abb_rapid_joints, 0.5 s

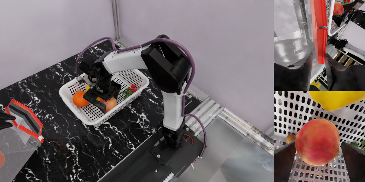R joints 17 99 67 -44 -1 -2, 310 -207 51, 22 7 -97, 34 -94 1, 87. L joints -8 114 108 -71 46 -19, 363 125 206, 5 -74 -67, 7 -67 74, 25. Camera -126 2 698, 48 -42 -77, -66 -75 0
T_ROB_R: MoveAbsJ [17.4,99.4,67.0,-44.3,-0.5,-2.4], vmax, fine, tool0;
T_ROB_R: g_MoveTo 86.8;
T_ROB_L: MoveAbsJ [-8.3,113.7,107.5,-71.1,46.4,-18.6], vmax, fine, tool0;
T_ROB_L: g_MoveTo 24.9;

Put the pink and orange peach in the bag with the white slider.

T_ROB_R: MoveAbsJ [16.7,97.8,68.5,-46.4,-2.6,-4.7], vmax, fine, tool0;
T_ROB_R: g_MoveTo 53.4;
T_ROB_L: g_MoveTo 0.0;
